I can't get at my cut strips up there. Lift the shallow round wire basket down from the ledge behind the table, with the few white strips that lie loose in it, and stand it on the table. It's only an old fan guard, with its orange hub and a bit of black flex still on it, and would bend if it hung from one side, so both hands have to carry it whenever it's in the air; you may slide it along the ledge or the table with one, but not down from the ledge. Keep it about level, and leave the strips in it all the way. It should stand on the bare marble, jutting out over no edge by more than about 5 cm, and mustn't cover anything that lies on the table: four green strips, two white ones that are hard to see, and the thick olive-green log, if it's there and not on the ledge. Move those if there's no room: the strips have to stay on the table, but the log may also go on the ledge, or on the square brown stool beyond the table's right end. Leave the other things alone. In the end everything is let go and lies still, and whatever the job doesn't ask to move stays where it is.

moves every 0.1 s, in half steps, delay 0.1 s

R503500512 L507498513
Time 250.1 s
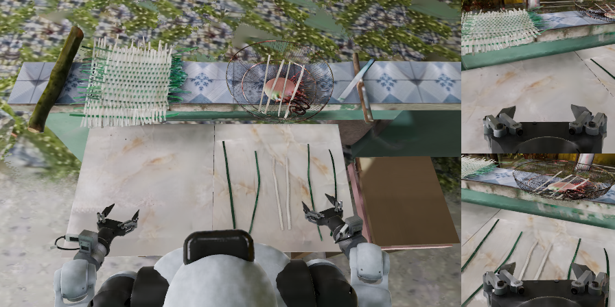C565 R574755326475557578595499531090e577713179 L410755318516558580598503478090e418707169

R506500523 L514498523
R513498545502504498500e548514533 L531494546502496500500
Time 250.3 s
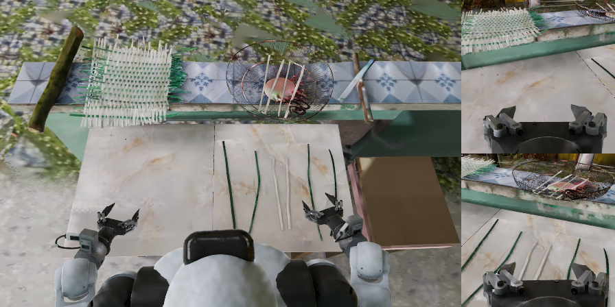C565 R574755328475557578595499531090e579714180 L411755319516558580598503479090e418709171

R518498559502506498500e561518546 L540492561e455540545
R521498576500504498495 L560486582504496498495e439558570
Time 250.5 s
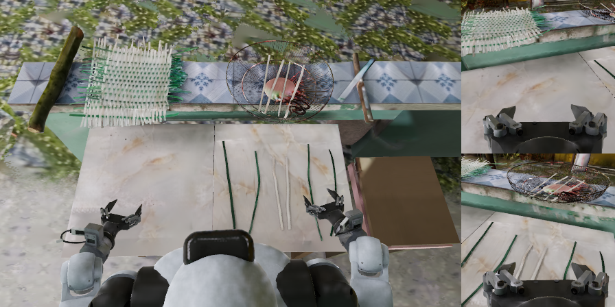C565 R576755332477556579596499529090e582716183 L412755323513558580598503481090e417712173

R528498590502506498495 L565490595504496498495
R531494604504506498494 L581486608504496496494
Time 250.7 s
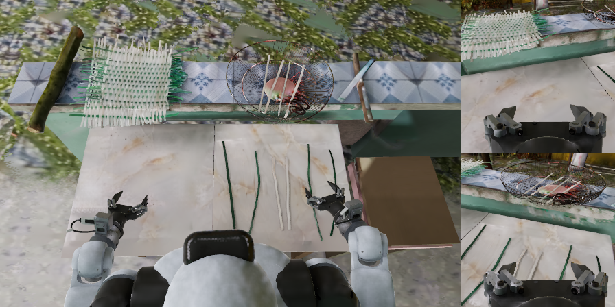C565 R579755341479557580596498527087e589721192 L418754333511557581599504484087e407718182

R530498610502506500500e577524606 L580488614502494498500e339512673
R534496615504508498495e593498607 L584496616500496500495e373522702
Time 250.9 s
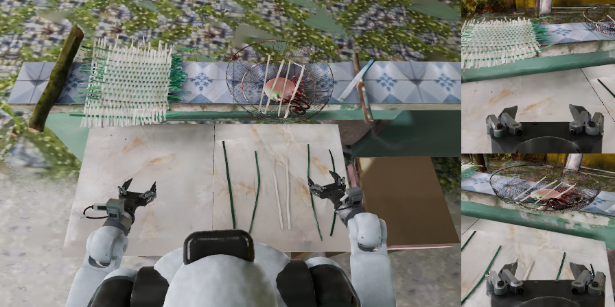C565 R582754352482556581597497524084e595726202 L425752344509555583599502488084e396722196

R534502611502508496500 L584496620502496500500e433542708
R532504609500506498495 L580492618504496500495
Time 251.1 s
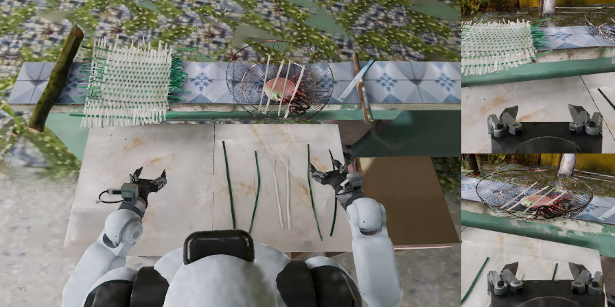C565 R585754364485555582598496521081e604726213 L432751356506555583600502491081e385725216

R534500611502506498500e552494610 L580492616504494500500
R538500613502508496495 L580494618502494498495e538540671
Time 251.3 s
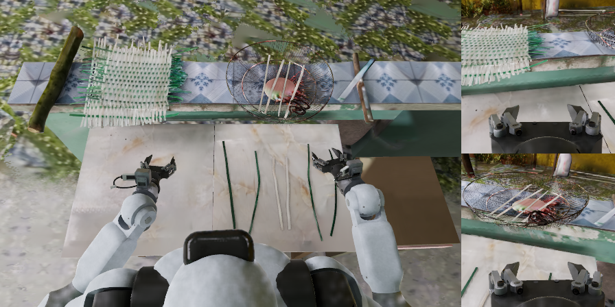C565 R587754372486554583598496519079e608726222 L438751365505555584600502493079e384730230

R536504611502508496500 L578494620502494498500e553530660
R534502613502508498495e525488606 L572494619504492500495
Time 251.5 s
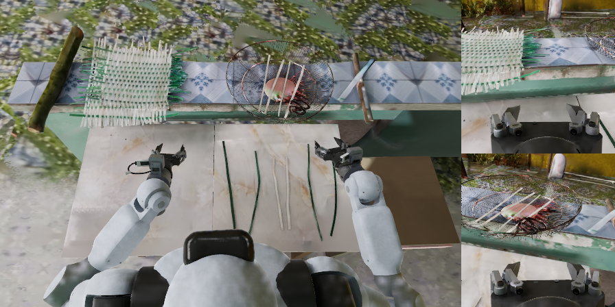C565 R592753387490553584599494516076e613726235 L447750380502554584600501497076e390735251

R536502613502508498500e525478606 L576498618502492500500
R540502611500508496495 L572500615502492500495e581502624
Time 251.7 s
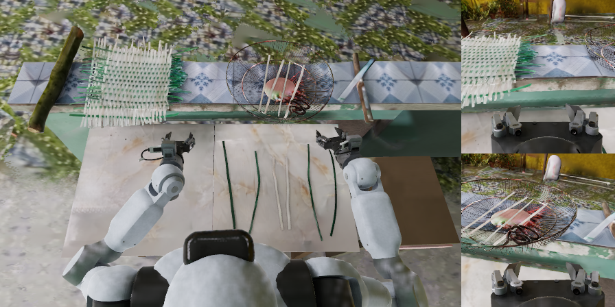C565 R595753399493553585599493513073e614725246 L455749392500553585600501500073e398738265

R536504611500510498500 L570500617502492500500e572484621
R536502613502510498500 L568502617502492500495
